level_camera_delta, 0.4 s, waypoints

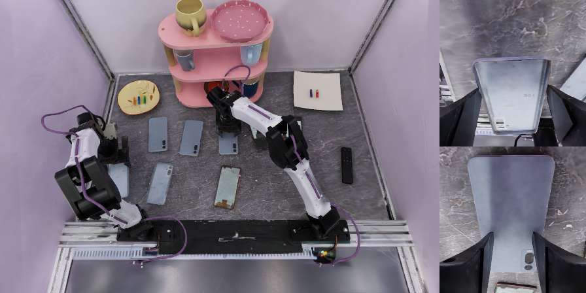R -7 964 556, -2 96 27, 100 2 2, 47. L -425 910 395, -1 99 14, 99 -2 17, 80. Camera 989, -4 89 46, 100 4 0

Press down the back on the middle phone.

R501480496501501503501 L544490537527488488487
